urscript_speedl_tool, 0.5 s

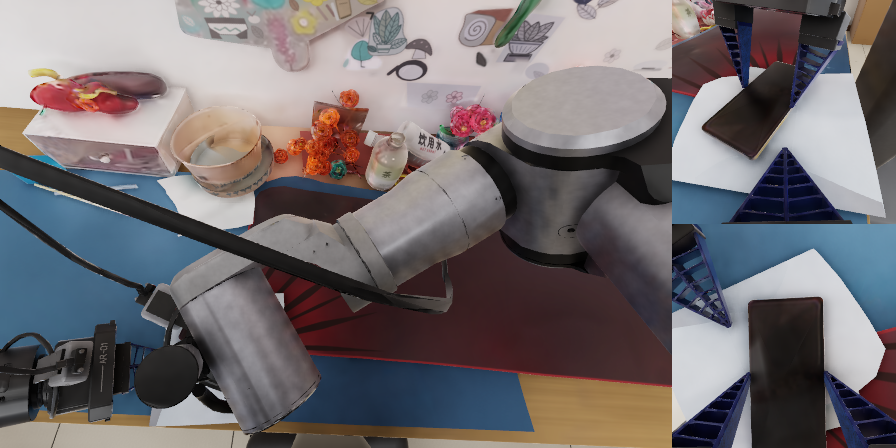R -136 529 64, -34 93 12, 35 1 94, 75. L -214 539 26, 89 42 19, 21 1 -98, 0. Camera 553, 4 90 43, 100 -4 0

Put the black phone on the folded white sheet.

speedl(in_tool([0.000, -0.002, 0.001, 0.01, 0.00, -0.01]), a=5) # right
rq_move(26) # right
speedl(in_tool([0.000, 0.000, 0.000, 0.00, 0.00, 0.00]), a=5) # left
rq_move(255) # left
